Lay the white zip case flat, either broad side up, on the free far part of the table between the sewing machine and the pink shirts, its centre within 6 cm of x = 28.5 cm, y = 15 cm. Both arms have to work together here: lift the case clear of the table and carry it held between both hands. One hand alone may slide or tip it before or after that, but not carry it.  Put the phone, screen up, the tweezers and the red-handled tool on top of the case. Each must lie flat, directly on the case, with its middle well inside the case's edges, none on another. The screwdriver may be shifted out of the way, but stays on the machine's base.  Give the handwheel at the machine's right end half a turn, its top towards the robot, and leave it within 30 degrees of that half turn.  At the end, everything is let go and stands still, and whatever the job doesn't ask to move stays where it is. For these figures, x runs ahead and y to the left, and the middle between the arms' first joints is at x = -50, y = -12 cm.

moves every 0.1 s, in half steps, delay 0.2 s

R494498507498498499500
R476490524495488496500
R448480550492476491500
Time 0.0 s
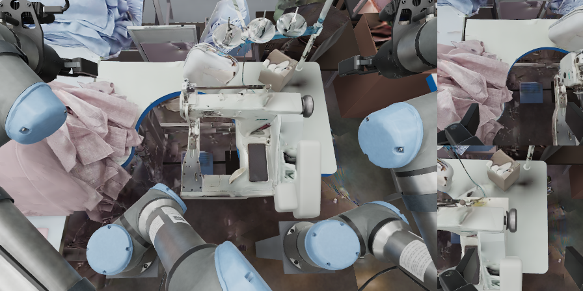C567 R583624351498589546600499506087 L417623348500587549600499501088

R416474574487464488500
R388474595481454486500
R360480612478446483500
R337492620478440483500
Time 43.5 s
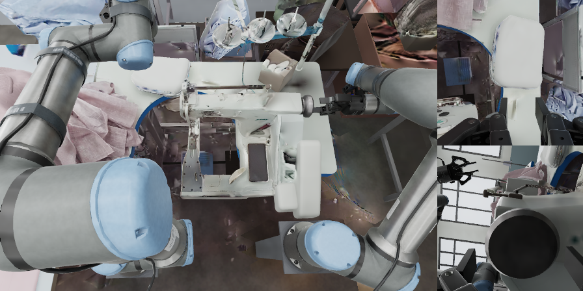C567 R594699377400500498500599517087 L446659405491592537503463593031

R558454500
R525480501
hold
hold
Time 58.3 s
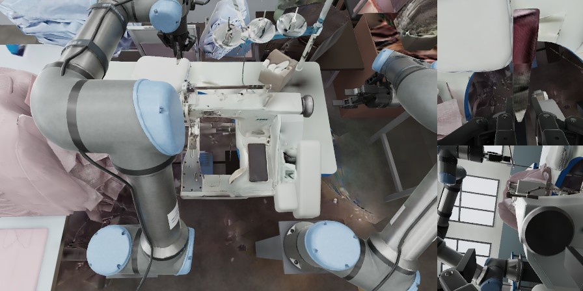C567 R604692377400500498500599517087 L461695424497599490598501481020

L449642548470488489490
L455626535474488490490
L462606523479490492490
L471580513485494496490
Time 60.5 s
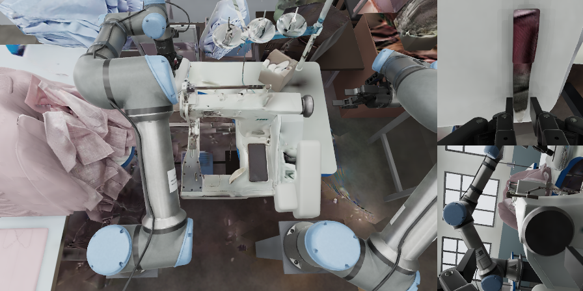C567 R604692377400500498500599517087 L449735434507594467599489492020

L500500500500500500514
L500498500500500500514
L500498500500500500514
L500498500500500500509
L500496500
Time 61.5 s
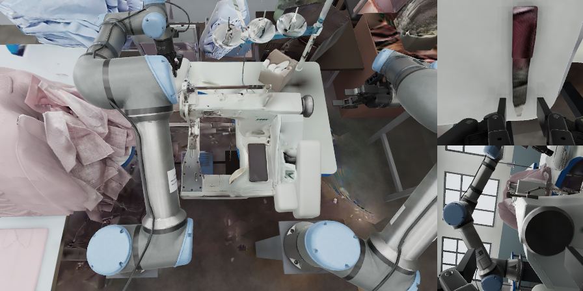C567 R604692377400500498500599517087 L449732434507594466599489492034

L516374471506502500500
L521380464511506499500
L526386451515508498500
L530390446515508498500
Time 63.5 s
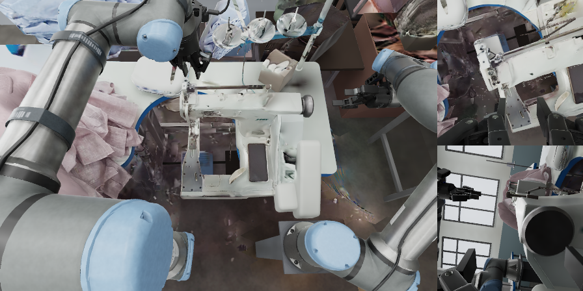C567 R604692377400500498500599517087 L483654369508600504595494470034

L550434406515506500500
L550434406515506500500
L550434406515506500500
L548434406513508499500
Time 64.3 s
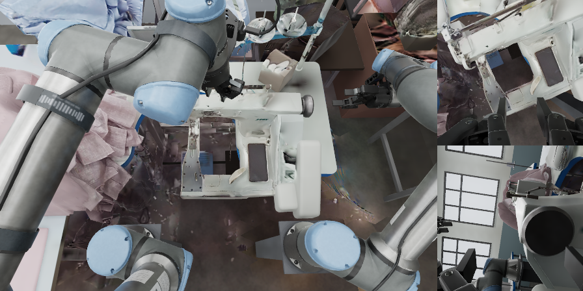C567 R604692377400500498500599517087 L501629335509597521593500462034

hold
hold
hold
hold
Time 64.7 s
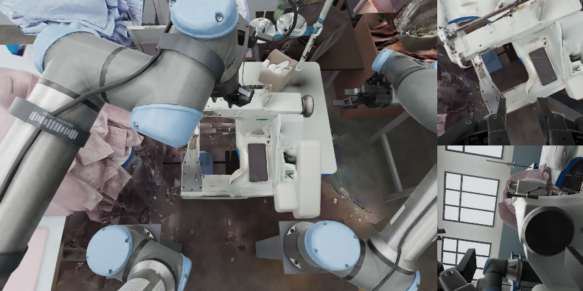C567 R604692377400500498500599517087 L503627332510597523592500461034

L503506505
L509522513
L518548524
L527576535
L534600541
L537620544
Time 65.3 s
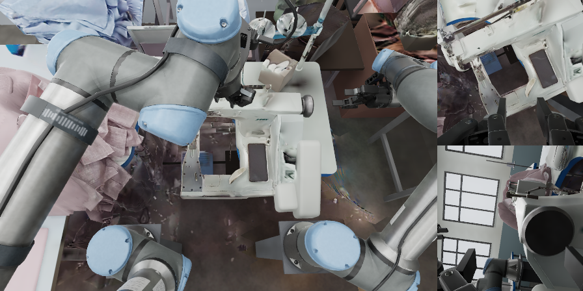C567 R604692377400500498500599517087 L507636337510597523592500461034

L540640541
L539656532
L538670519
L532676505
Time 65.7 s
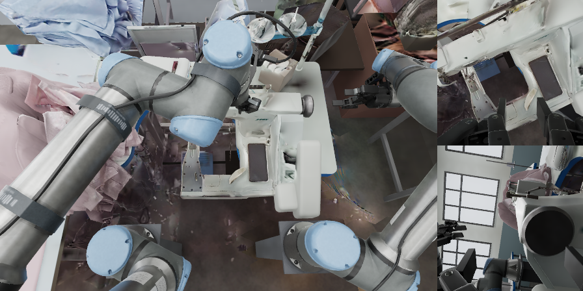C567 R604692377400500498500599517087 L513658343510597523592500461034

L526680491
L515676475
L507670460
L500658448
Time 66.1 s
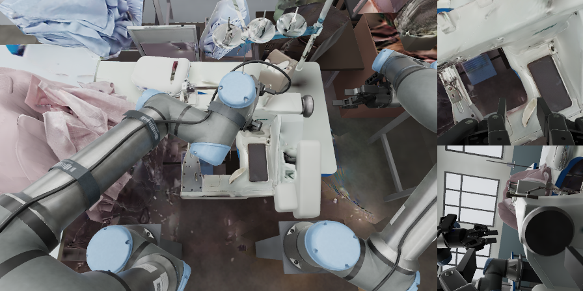C567 R604692377400500498500599517087 L518691342510597523592500461034

L493644438
L486626432
L481610430499502502500
L478592431
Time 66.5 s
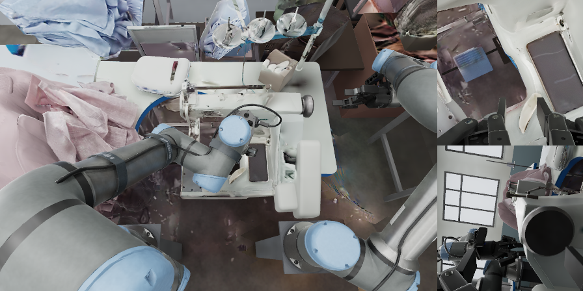C567 R604692377400500498500599517087 L517720330510597523592500461034

L478574438
L480554446
L484538460
L489522474
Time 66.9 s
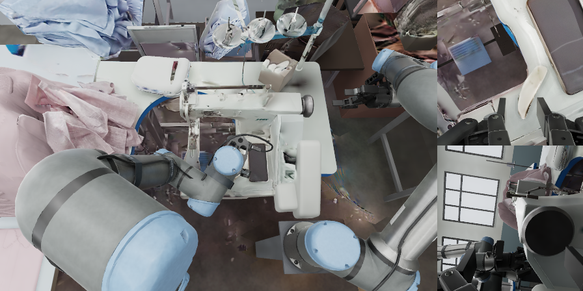C567 R604692377400500498500599517087 L513733320510597523592500460034

L495510488
L499504496
hold
hold
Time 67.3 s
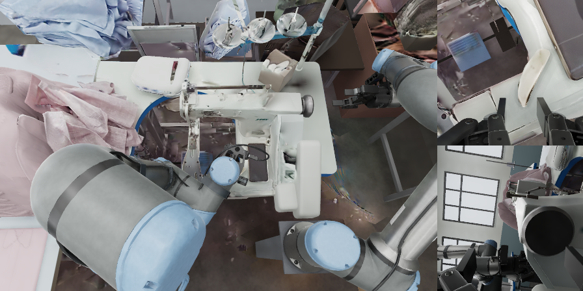C567 R604692377400500498500599517087 L512735317510597523592500460034

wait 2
L503506503501506498500
L512522510499518498500
L520542516497536497500
L525558522497548495500
L525562522500552494500
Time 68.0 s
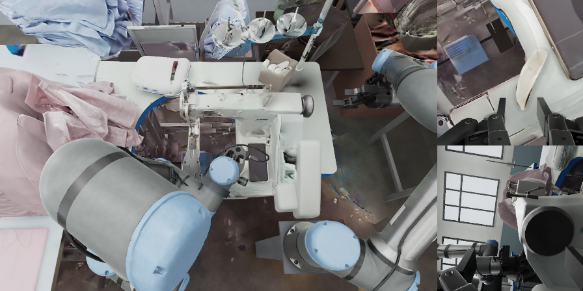C567 R604692377400500498500599517087 L514739318513597521587499451034

L522556519502546494500
L515538513503532497500
L507516506501514498500
L501504502
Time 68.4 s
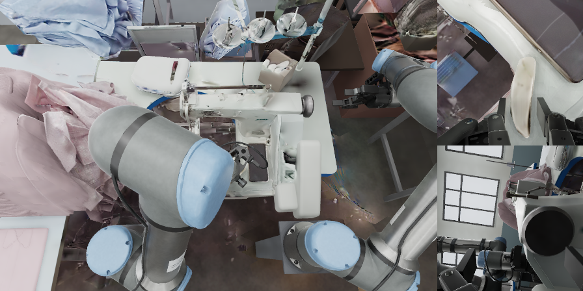C567 R604692377400500498500599517087 L518748322522596516569497428034

hold
hold
hold
hold
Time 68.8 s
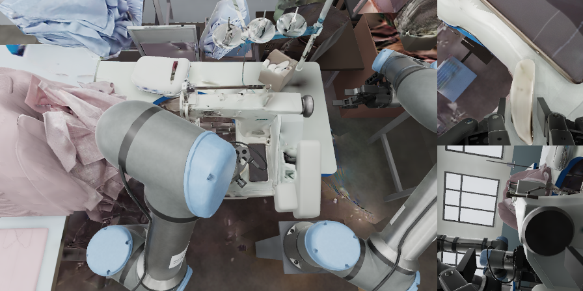C567 R604692377400500498500599517087 L518749322522596516568496427034

L500500500500500500466
L500500500500500500466
L500500500500500500466
L500500500500500500481
L500500500500500500481
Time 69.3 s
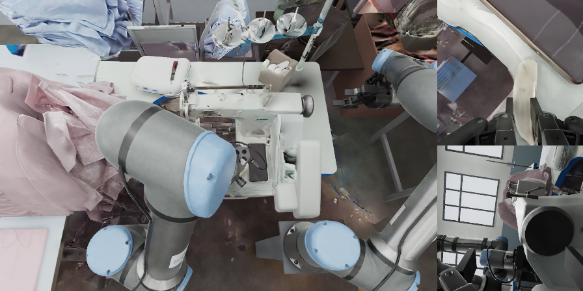C567 R604692377400500498500599517087 L518749322522596516568496427019

L500500500500500500481
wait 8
L500494500
L501488498
L495454480
L493426460
L493394467
L495386488
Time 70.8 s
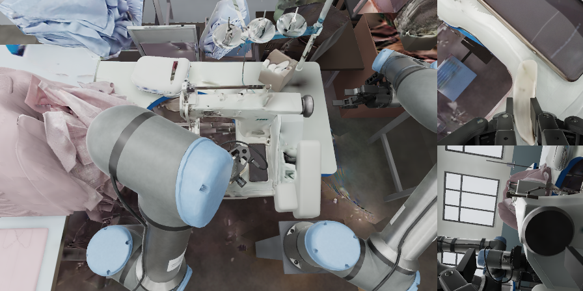C567 R604692377400500498500599517087 L517740318522596516568496427019

L497378503500490500490
L496380505499482502490
L497380503499476502490
L497378503499476502490
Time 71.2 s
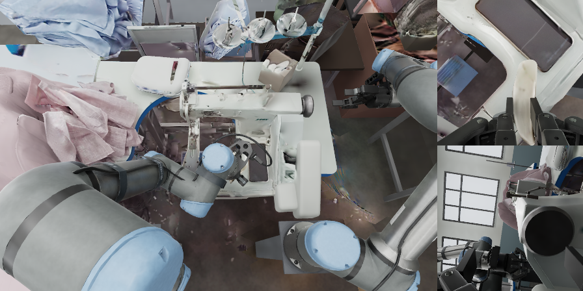C567 R604692377400500498500599517087 L516721318521596516572496431019

L496378505499476502490
L494378507499476504490
L488380513497476503490
L482382518498476501490
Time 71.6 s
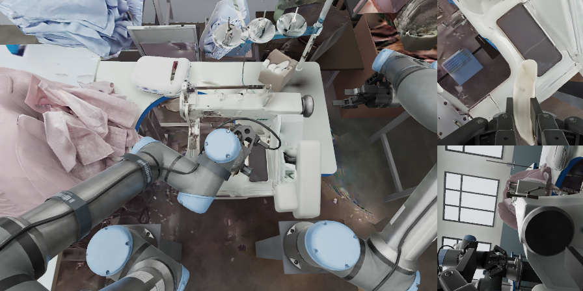C567 R604692377400500498500599517087 L516699319516597519582497443019

L467392536498476501490
L455402549499476502490
L441418566499474504490
L436426571499474502490
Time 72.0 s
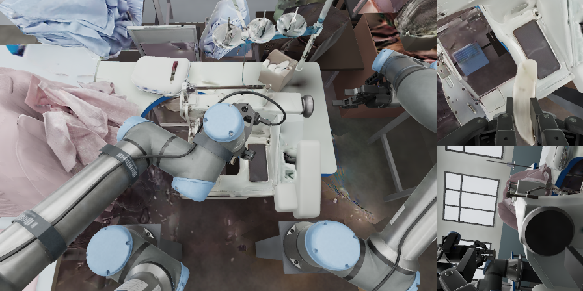C567 R604692377400500498500599517087 L510679324512597519590497456019

L432434576497474503490
L433434574498476501490
L433434574497476503490
L431436574499476502490
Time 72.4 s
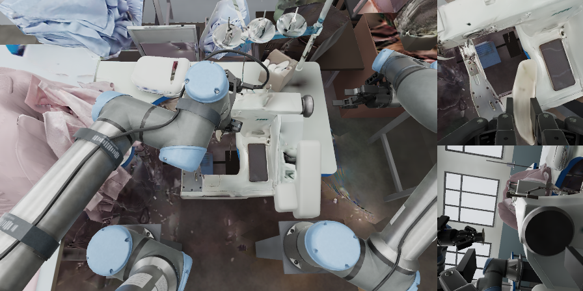C567 R604692377400500498500599517087 L497664340507598519596498473019

L430436576499476504490
L430436576498476501490
L432436576497476503490
L433436574497476503490
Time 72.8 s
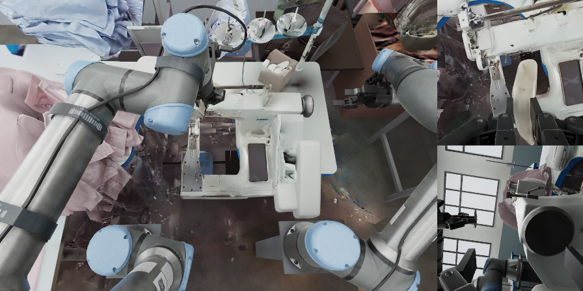C567 R604692377400500498500599517087 L484652354503598519599500488019

L458460546499484502490
L482484520500492500490
hold
hold
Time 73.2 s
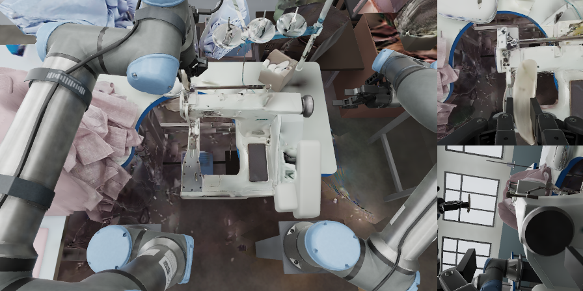C567 R604692377400500498500599517087 L478645361500598519600501497019

hold
hold
L497504512
L487516544
L474536592
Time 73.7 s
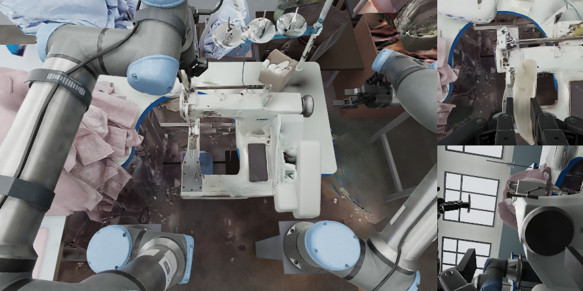C567 R604692377400500498500599517087 L477646363500598519600501497019

L456560639
L436588673
L413614694
L390642702
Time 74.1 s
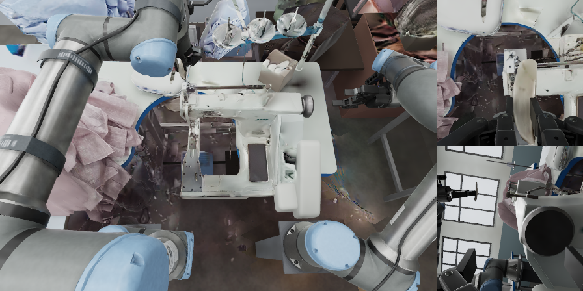C567 R604692377400500498500599517087 L468658388500598519600501497019

L370668698
L356686683
L348698660
L348700631
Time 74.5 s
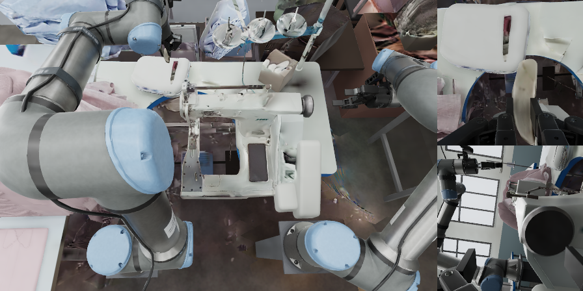C567 R604692377400500498500599517087 L448684420500598519600501497019

L357692599
L378668571
L406630546
L440582527
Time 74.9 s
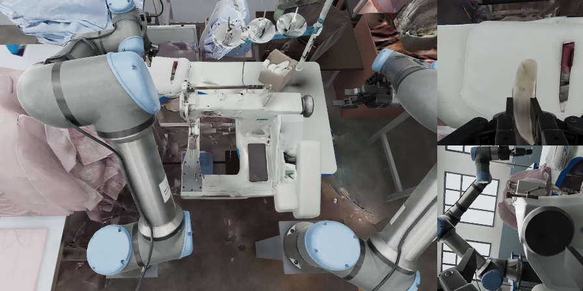C567 R604692377400500498500599517087 L420722441500598519600501497019

L474536511
L493510502
hold
hold
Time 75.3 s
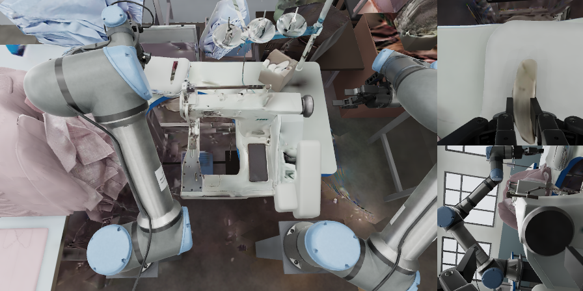C567 R604692377400500498500599517087 L415729444500598519600501497019

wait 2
L500516500
L500544500
L500556500
L500538500
L500512500
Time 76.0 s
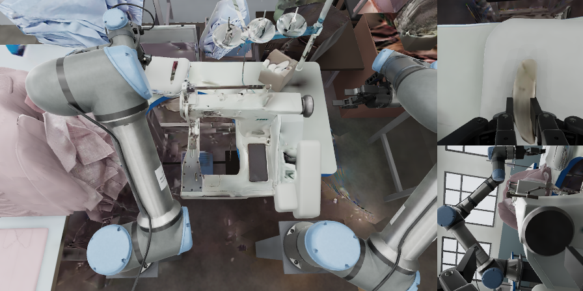C567 R604692377400500498500599517087 L415736444500598519600501497019

hold
hold
hold
L500502500500500500540
L500500500500500500540
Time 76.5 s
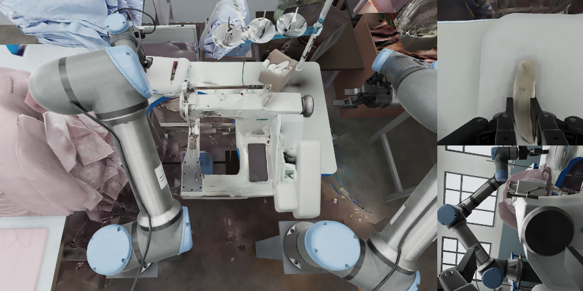C567 R604692377400500498500599517087 L415737444500598519600501497019

L500500500500500500540
L500500500498500499540
L500498500500500500540
L500496500500500500536
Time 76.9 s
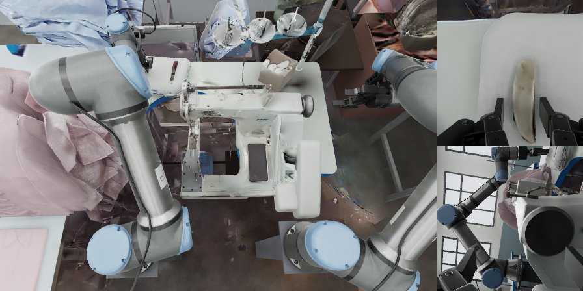C567 R604692377400500498500599517087 L415737444500598518600500497052

L500484500500500500524
L499468502500500500512
L504426495
L510394486
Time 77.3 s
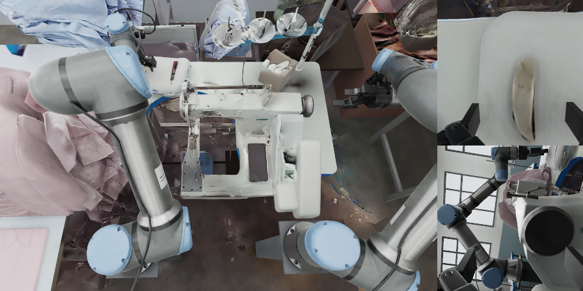C567 R604692377400500498500599517087 L415734443500598518600500497088

L520374474499510502500
L528380468498518506500
L535386458500524508500
L538388453500524508500
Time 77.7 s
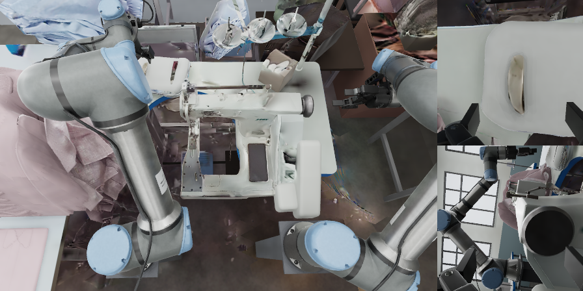C567 R604692377400500498500599517087 L418716440500598518600501492088

L545394444500524506500
L548398441500524506500
L554406434500524506500
L555410431498524508500
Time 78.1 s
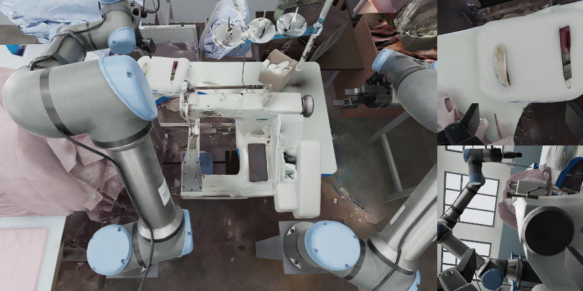C567 R604692377400500498500599517087 L427695429498598518597506475088

L561418426498524508500
L562422422500522508500
L565428419500522506500
L565430417500524506500
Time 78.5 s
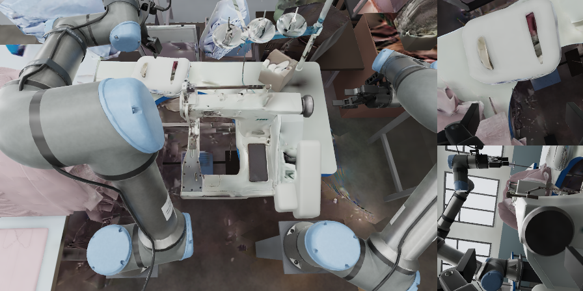C567 R604692377400500498500599517087 L436682417496598517592510463088

L565432417498524506500
L565430417500524508500
L565430419500524508500
L567432417500524506500
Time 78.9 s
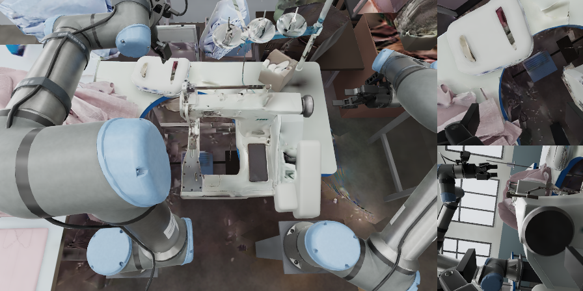C567 R604692377400500498500599517087 L449668400495598518584514448088

L565432417498524506500
L565432417498522506500
L565432417498524508500
L565432417500524506500
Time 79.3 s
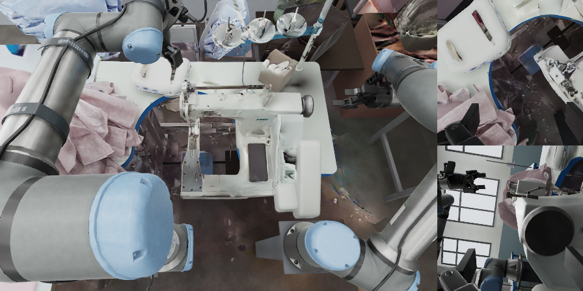C567 R604692377400500498500599517087 L462656385493598518575517436087

L565432417500524506500
L565430417500524506500
L567430417500524508500
L565430419500524508500
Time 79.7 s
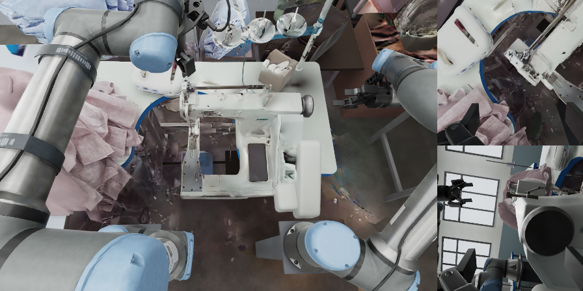C567 R604692377400500498500599517087 L472645372492598519565519426087

L565430419500522506500
L565430417500522506500
L565430417500524506500
L565430417500524508500
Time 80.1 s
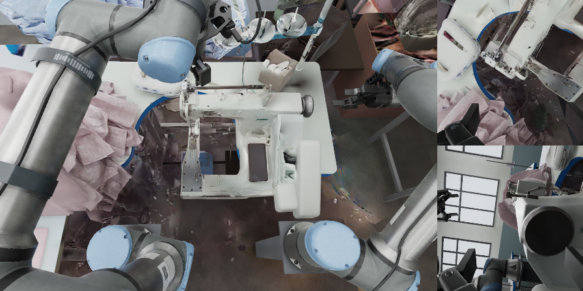C567 R604692377400500498500599517087 L486632355491598520551522416087

L540456447499516504500
L517480478
hold
hold
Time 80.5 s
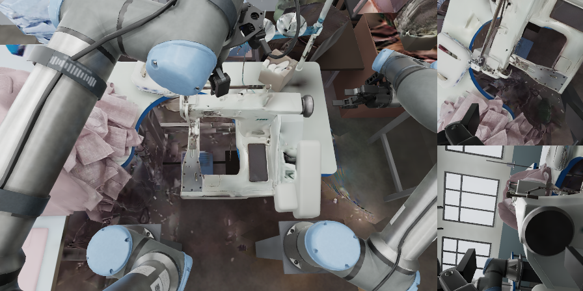C567 R604692377400500498500599517087 L493625347490597520542522412087

hold
L504506501
L519528512
L542564527
L564604537
L581636538
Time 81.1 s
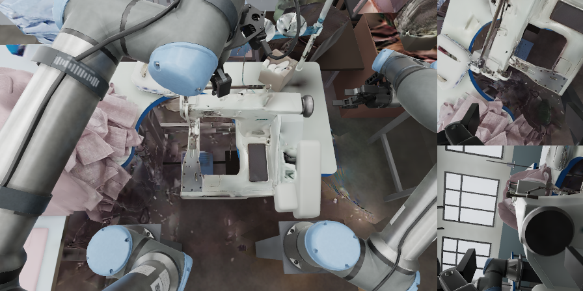C567 R604692377400500498500599517087 L497632350490597520542523412087

L595666531
L605690518
L607708497
L601718475
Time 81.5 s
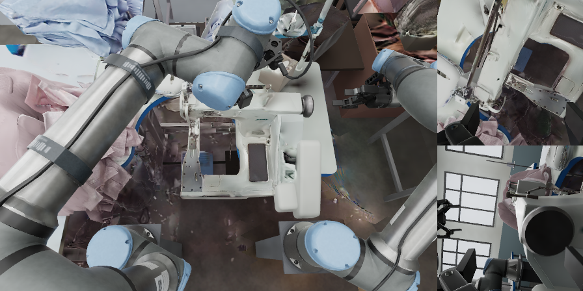C567 R604692377400500498500599517087 L512658355490597520542523412087

L590722453
L578720431
L562708416
L544692404
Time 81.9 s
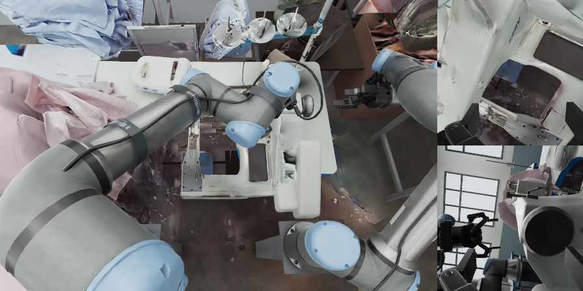C567 R604692377400500498500599517087 L530698348490597520542522412087

L528668404
L514642406
L504612420
L498584435
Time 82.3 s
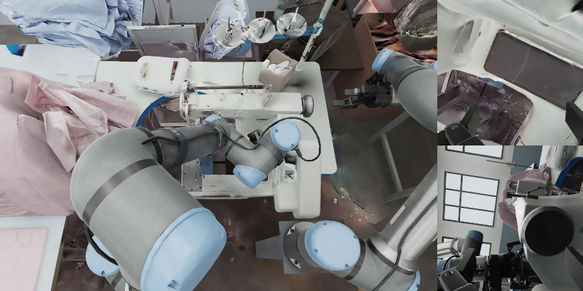C567 R604692377400500498500599517087 L536729331490597520542522412087

L496550462
L499522481
L499506496
hold
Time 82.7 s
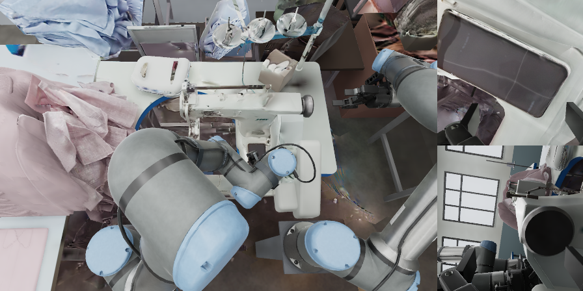C567 R604692377400500498500599517087 L536740322490597520542522412087

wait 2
L499516502
L503544505
L502556507
L503538505
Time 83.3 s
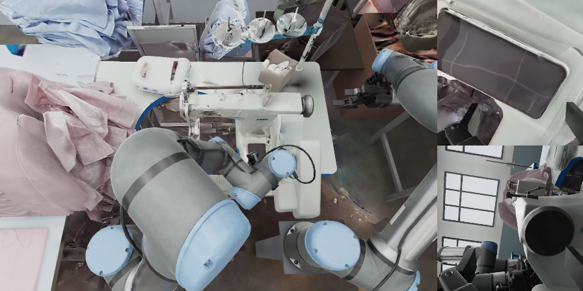C567 R604692377400500498500599517087 L536743322490597520542522412087

L501510502
hold
hold
hold
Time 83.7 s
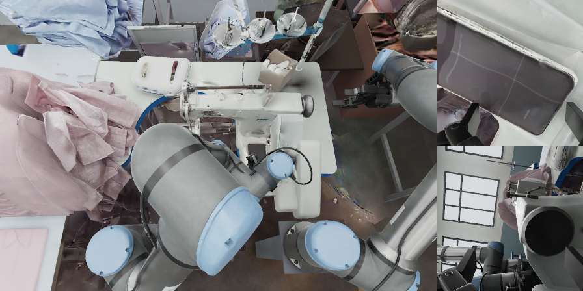C567 R604692377400500498500599517087 L536748323490597520542522412087

L493498519
L473496551
L465496565
L476498541
L492500512
hold
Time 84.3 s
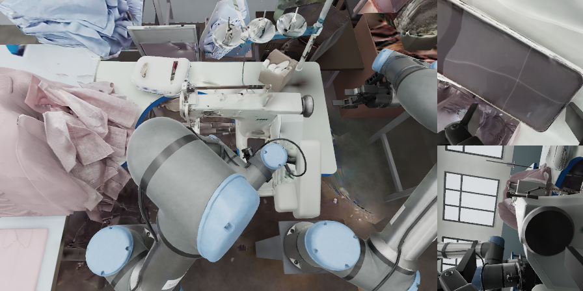C567 R604692377400500498500599517087 L531748331490597520542522412088

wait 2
L499500502
L501498504
L495496503
L491496504
L491496504
